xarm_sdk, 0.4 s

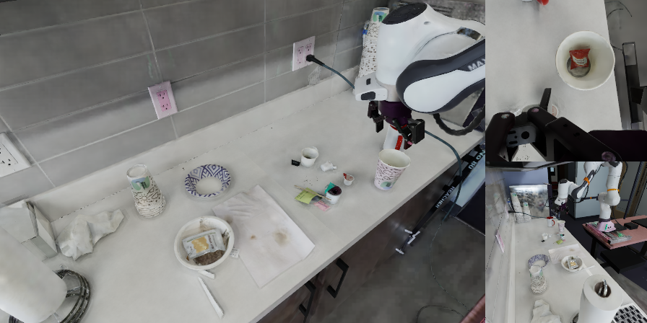R 458 -118 202, -3 -34 -94, -100 9 0, 88. Camera 163 513 648, 66 -36 -66, -52 -85 -6
arm.set_servo_cartesian([458.1, -117.6, 201.5, 179.8, -19.9, -95.2])
arm.set_gripper_position(850)

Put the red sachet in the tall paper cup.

arm.set_servo_cartesian([456.8, -119.5, 201.7, 179.9, -19.8, -95.3])
